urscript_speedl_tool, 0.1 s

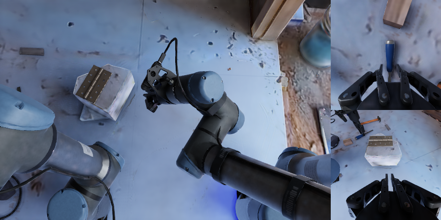R -67 794 294, -53 81 25, 43 0 90, 12. L -577 949 269, 1 100 0, -95 1 -32, 45. Camera 973, -1 96 29, 100 1 0

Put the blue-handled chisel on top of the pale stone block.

speedl(in_tool([0.000, 0.000, 0.000, 0.00, 0.00, 0.00]), a=5) # right
rq_move(220) # right
speedl(in_tool([-0.002, 0.002, 0.008, 0.00, 0.00, 0.00]), a=5) # left
rq_move(123) # left
